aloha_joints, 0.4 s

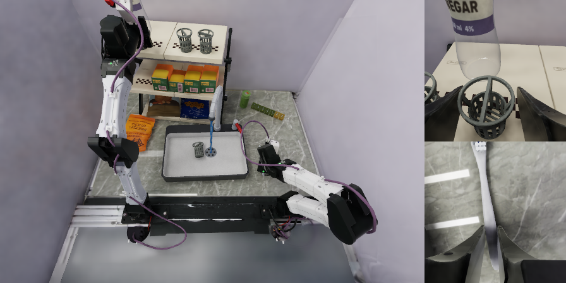R joints 24 63 21 -19 21 31, 217 -252 18, 59 -12 -80, -19 -98 1, 17. L joints -4 115 138 -19 -1 0, 582 283 489, 100 -4 7, -4 -100 0, 69. Camera -131 33 864, 51 -3 -86, -3 -100 2
[-0.067, 2.012, 2.403, -0.328, -0.013, 0.006, 0.80, 0.426, 1.104, 0.374, -0.329, 0.366, 0.545, 0.20]

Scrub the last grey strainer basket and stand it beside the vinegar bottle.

[-0.067, 2.011, 2.409, -0.329, -0.015, 0.006, 0.79, 0.425, 1.103, 0.374, -0.331, 0.366, 0.549, 0.26]
